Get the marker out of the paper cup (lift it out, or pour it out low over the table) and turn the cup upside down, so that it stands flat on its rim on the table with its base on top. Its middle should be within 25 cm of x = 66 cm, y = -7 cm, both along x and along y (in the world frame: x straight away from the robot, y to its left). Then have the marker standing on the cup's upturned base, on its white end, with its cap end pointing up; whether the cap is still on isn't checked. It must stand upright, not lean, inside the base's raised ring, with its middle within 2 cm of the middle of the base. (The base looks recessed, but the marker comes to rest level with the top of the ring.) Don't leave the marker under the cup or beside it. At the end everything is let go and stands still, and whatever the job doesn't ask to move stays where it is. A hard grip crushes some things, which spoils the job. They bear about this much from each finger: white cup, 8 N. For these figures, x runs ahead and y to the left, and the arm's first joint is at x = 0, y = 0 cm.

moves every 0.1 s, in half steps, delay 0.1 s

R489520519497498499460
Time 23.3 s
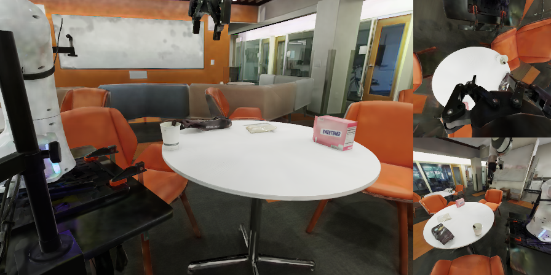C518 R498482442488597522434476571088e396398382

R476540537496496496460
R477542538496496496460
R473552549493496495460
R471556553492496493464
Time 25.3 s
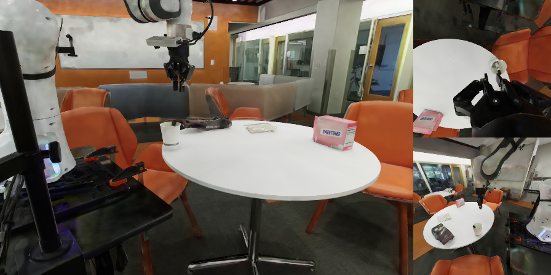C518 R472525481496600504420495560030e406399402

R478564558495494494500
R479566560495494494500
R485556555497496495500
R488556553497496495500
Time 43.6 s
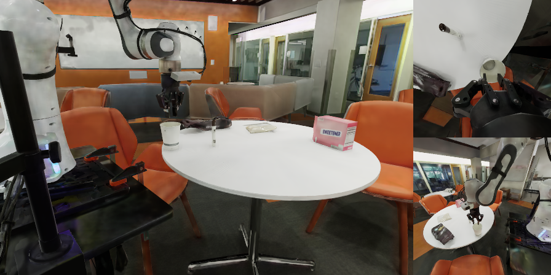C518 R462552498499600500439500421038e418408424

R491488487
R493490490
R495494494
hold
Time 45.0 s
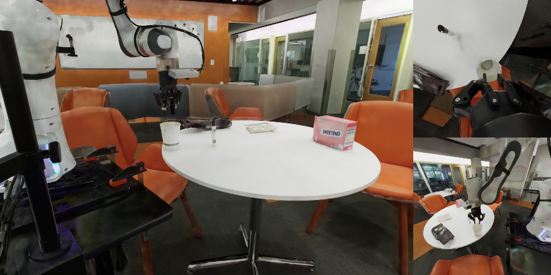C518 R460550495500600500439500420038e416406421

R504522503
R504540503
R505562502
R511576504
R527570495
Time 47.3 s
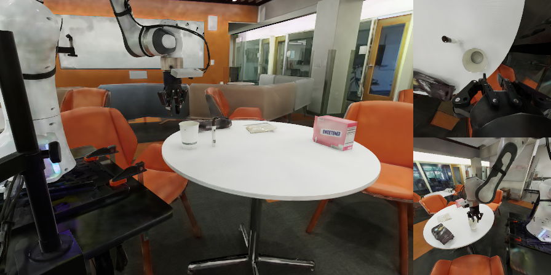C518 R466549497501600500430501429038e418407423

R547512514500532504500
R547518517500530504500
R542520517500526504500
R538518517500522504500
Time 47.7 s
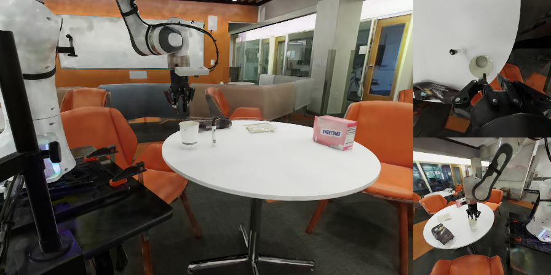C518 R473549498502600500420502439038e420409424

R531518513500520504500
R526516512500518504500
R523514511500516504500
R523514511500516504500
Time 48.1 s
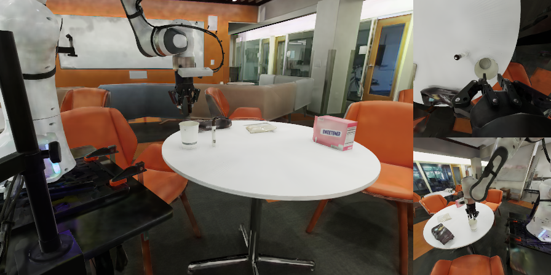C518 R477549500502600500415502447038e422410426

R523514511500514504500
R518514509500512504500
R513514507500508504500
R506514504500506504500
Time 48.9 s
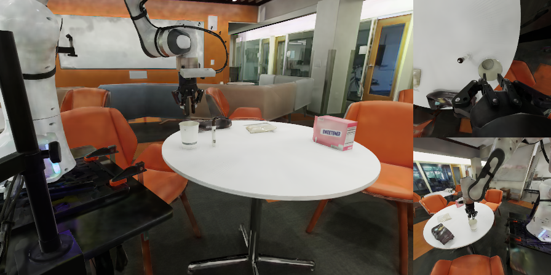C518 R480550501502600500412502453038e424412427

R504508503
R501504502
hold
hold
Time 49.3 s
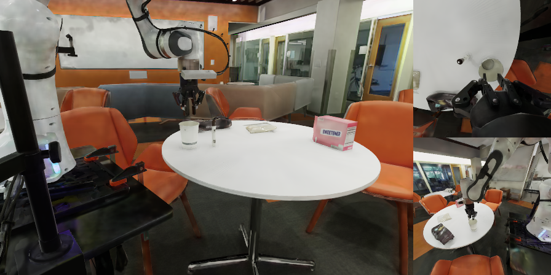C518 R481551501501600500411500454038e424413428

hold
hold
hold
hold
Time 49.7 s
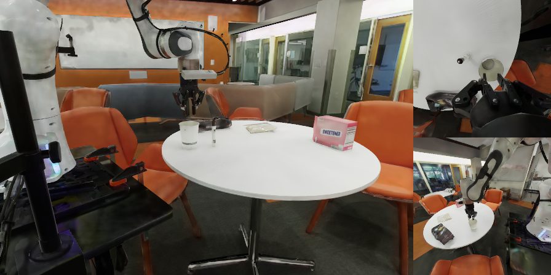C518 R481551501500600500411500454038e424413429

hold
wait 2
R499512498500500500490
R499524498500500500490
R498542496500500500491
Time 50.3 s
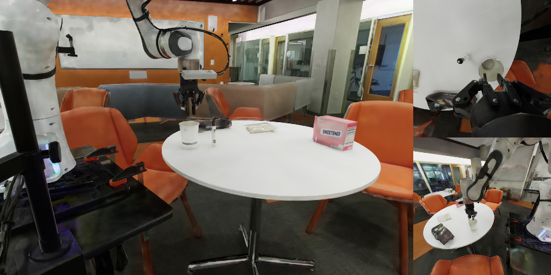C518 R481552501500600500412500453032e425413429

R499558498
R506564490
R514566484
R521552467
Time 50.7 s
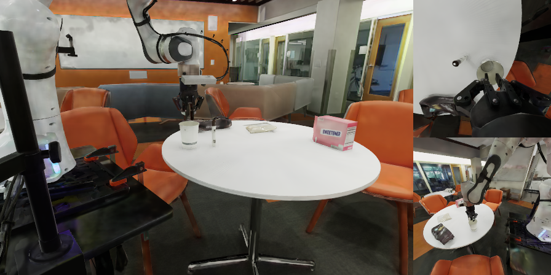C518 R480557500499600498412499453027e426415431

R528536453
R531526442505500497510
R533520436505500497510
R532520435505500497508
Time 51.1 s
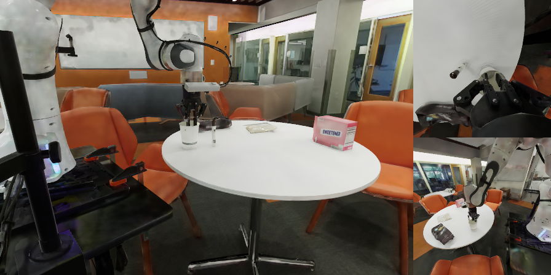C518 R484563493499600498412498453033e429417431

R529520436505500497500
R527516437505500497500
R526514440505500497500
R527514442505500497500
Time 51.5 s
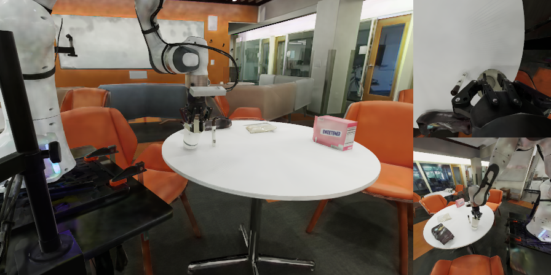C518 R489566484499600498412498453037e432417429

R525514443505500497500
R523516444505500497500
R524518445505500497500
R523522448
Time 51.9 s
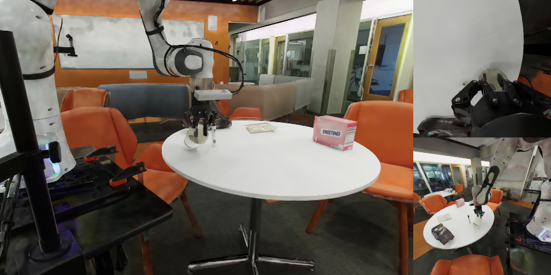C518 R494568475499600498412498453037e434417426

R524524450
R520500456
R516476465
R498450501494500492540
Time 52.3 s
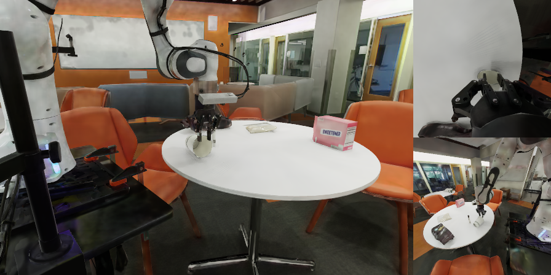C518 R497569468499600498412498453037e436417424

R479430533484500486540
R457436562470500481540
R446452581464500478539
R455472574467502479530
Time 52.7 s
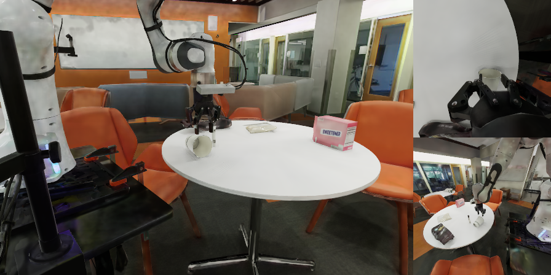C518 R495562472504599490412499453062e431414426

R465494569467502479521
R476510564466502477512
R489520555469502478500
R489532564465502475500
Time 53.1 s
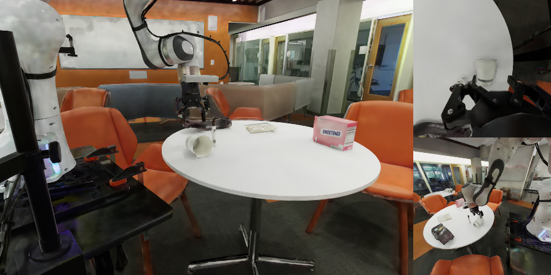C518 R486558483512596474412498452088e423415434

R488538569462502474500
R491538567465502475500
R490540574467502474500
R495540570470500475500
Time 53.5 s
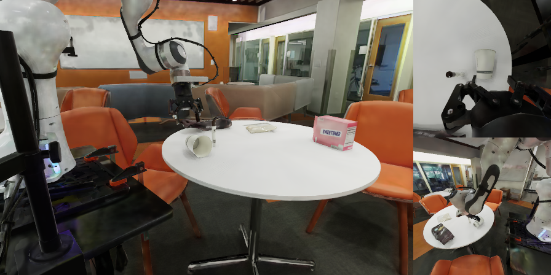C518 R480561492519589458412497453088e419423445

R501536564470500477500
R507534555476500479500
R510530546478500479500
R513526538484500481500
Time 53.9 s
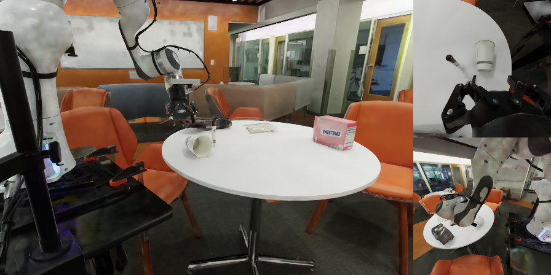C518 R476564501525581447412497453088e416433455

R513522531487500482500
R515520526487500484500
R516518523490500485500
R515516521491500487500
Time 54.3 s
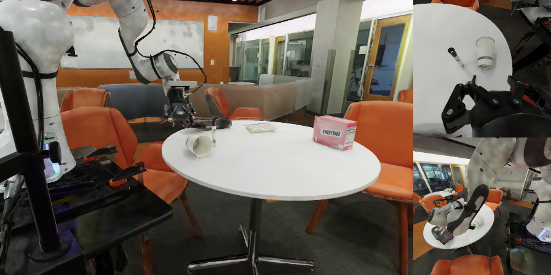C518 R474566505529576442412497453088e415440460

R513516522491500487500
R513516521491500487500
R514516515494500487500
R516516510496500488500
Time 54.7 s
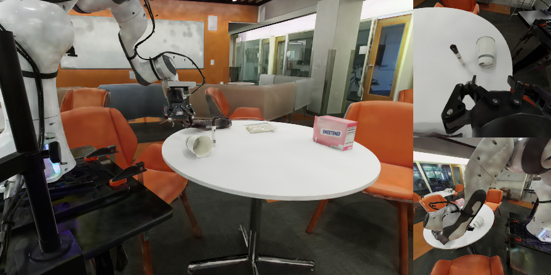C518 R473567508530573439412496453088e414444462

R518514504497500490500
R519512502499500489500
R519510502499500489500
R518510500499500489500
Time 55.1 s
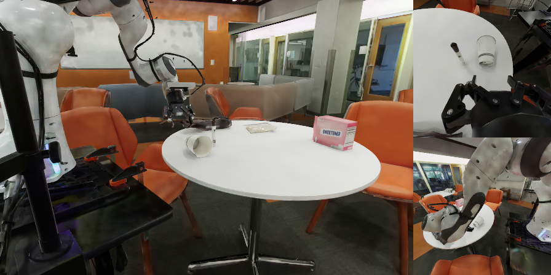C518 R474568508531572438412497453088e414446463

R513510500498500492500
R509508500
R505506502
hold
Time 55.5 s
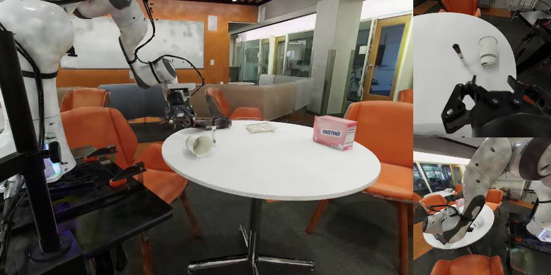C518 R475569508534570438412500453088e414447464

hold
hold
hold
hold
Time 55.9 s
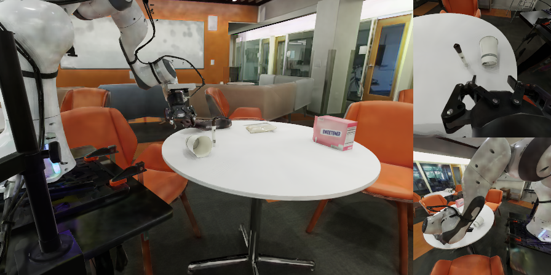C518 R476569509534570437412501453088e414448464

hold
hold
hold
R497500499
R496500500
R496498500
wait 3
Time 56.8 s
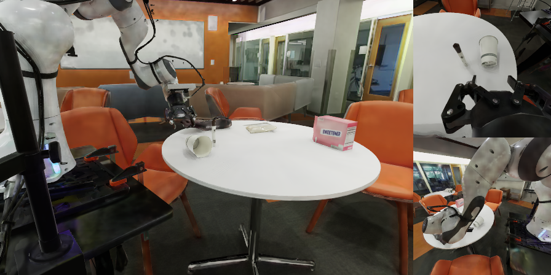C518 R476569509534570437412500453088e414448464

hold
R506510486
R512524474
R520542459
R525556452
R521552462
R521552465
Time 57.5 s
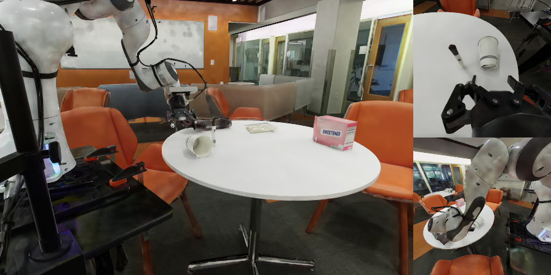C518 R478573504533570436411499453088e416448464

R517548471
R515542477
R516538479
R517534480
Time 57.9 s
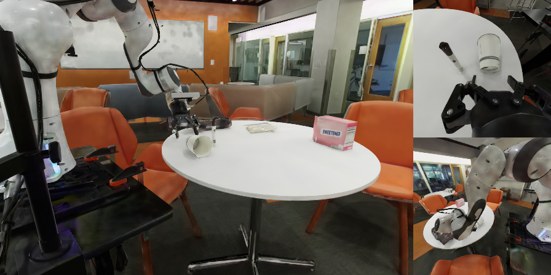C518 R480578499532570436412498453088e417449464

R516532483
R514530484
R515528486
R515526486
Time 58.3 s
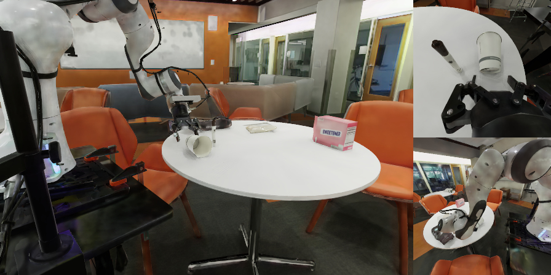C518 R481581497532570436412498453088e418450464

R517526485
R516526487
R513522491
R513518494
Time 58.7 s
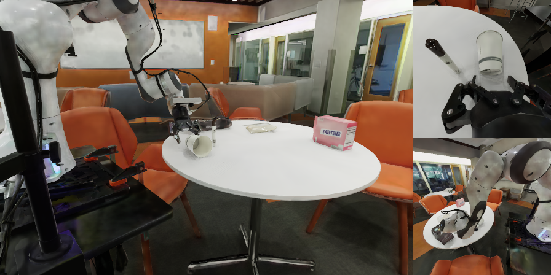C518 R481583495532570436412498453088e419450464

R512514496
R510514497504500496500
R507510496
R505506497
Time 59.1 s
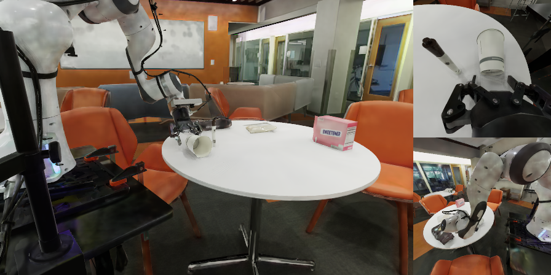C518 R483584495532571437411499453088e419451464

hold
hold
R497498504
R496498502
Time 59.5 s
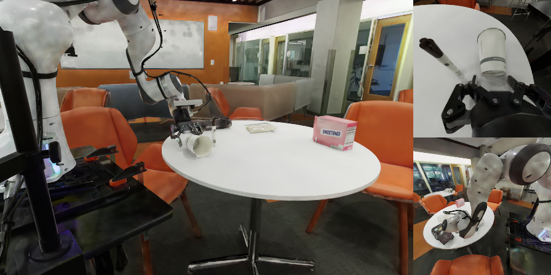C518 R483585494533571438412500453088e419451464

hold
hold
hold
hold
hold
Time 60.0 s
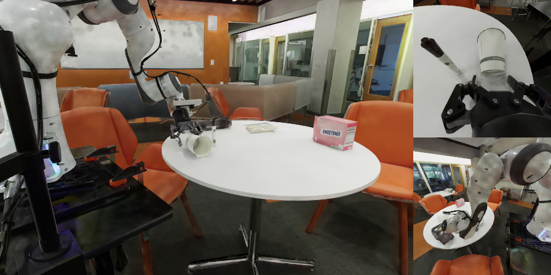C518 R483585494534570438412501453088e418451464

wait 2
R500504496
R503508492
R503508492501500502478
R504508494501500502478
R504506498501500502480
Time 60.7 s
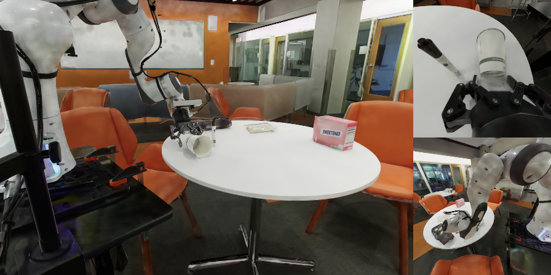C518 R483585493534570437412500453081e418451464

R503504501501500502490
R503504501
R503504501
R503504501
R503504501
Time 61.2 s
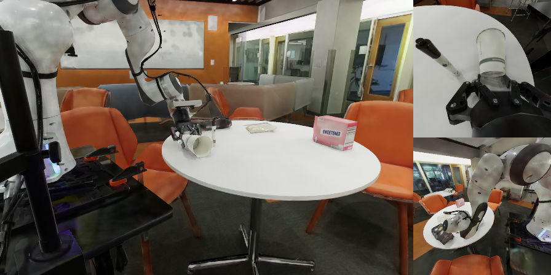C518 R483585493534570437412500453065e419451464

hold
hold
hold
R504500494
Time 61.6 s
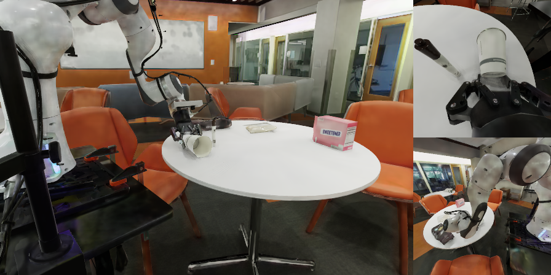C518 R484586493533570437411501454065e419451464

R508498485
R515498472
R519494462
R520482459
R518470460503498501500
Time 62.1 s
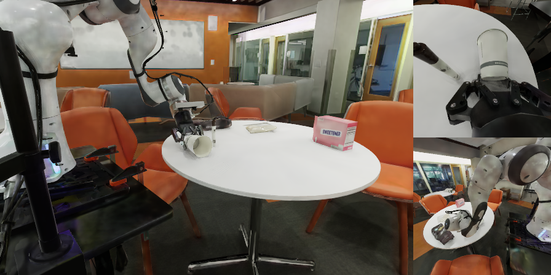C518 R486586490533571437411500454066e420451463

R512458462512498505500
R509446469521498510500
R505436470528498515500
R502430468530498516500
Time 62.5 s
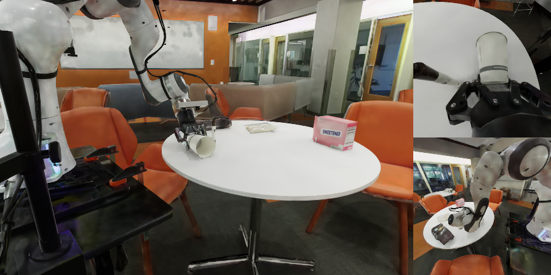C518 R489585487531575442411501454066e422446460

R498430465532498520500
R491434464532498520500
R487440464533500521500
R484444463533500521500
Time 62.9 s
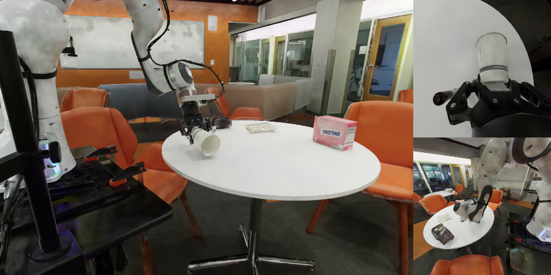C518 R493577484526585454412502453066e426434452

R486448462530502519500
R487450460524502517500
R488452459521502514500
R489456461518500513500
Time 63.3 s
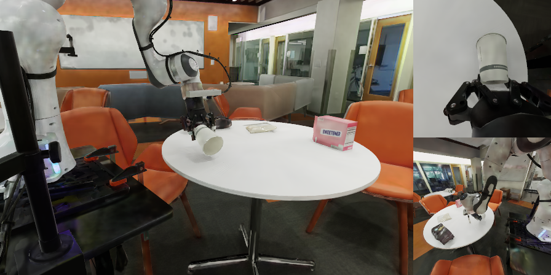C518 R495572479520592466412502453066e429425442

R492460462520500512500
R494462461521500514500
R497466459522500513500
R499470458523500515500
